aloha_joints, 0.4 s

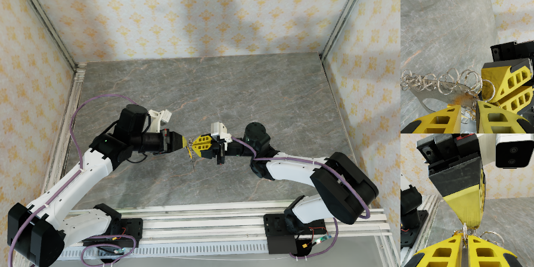R joints 39 80 27 52 -48 0, 202 15 217, 7 100 -1, 100 -7 -2, 3. L joints -28 64 50 -27 38 -39, 211 57 217, 19 -82 -53, -25 -57 78, 11. Camera -170 -3 975, 48 0 -88, -3 -100 -2
[-0.488, 1.114, 0.865, -0.479, 0.660, -0.687, 0.12, 0.675, 1.393, 0.468, 0.906, -0.829, -0.002, 0.04]

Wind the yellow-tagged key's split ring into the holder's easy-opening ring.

[-0.459, 1.087, 0.872, -0.537, 0.706, -0.655, 0.13, 0.680, 1.394, 0.466, 0.904, -0.815, -0.008, 0.00]
